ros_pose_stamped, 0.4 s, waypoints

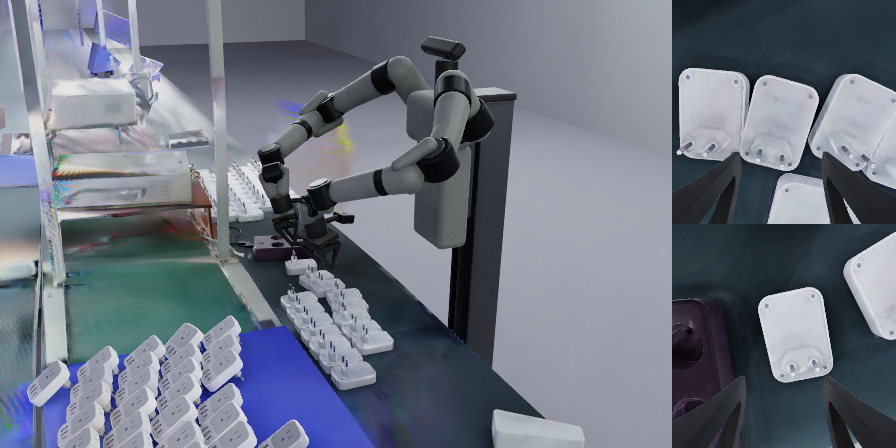R 387 -96 90, -26 9 -96, 32 95 0, 49. L 355 85 87, -26 -8 -96, -29 96 0, 51. Camera 911 1703 818, -32 -88 -34, -94 34 0
right_pose: {position: {x: 0.3865, y: -0.0963, z: 0.0900}, orientation: {x: -0.161, y: -0.977, z: -0.023, w: 0.134}}
right_gripper: {position: 0.0492}
left_pose: {position: {x: 0.3551, y: 0.0850, z: 0.0874}, orientation: {x: 0.146, y: -0.980, z: 0.019, w: 0.135}}
left_gripper: {position: 0.0511}

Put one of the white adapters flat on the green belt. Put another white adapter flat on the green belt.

right_pose: {position: {x: 0.3875, y: -0.0867, z: 0.0838}, orientation: {x: -0.063, y: -0.985, z: -0.008, w: 0.161}}
right_gripper: {position: 0.0513}
left_pose: {position: {x: 0.3568, y: 0.0760, z: 0.0844}, orientation: {x: 0.048, y: -0.986, z: 0.007, w: 0.158}}
left_gripper: {position: 0.0514}
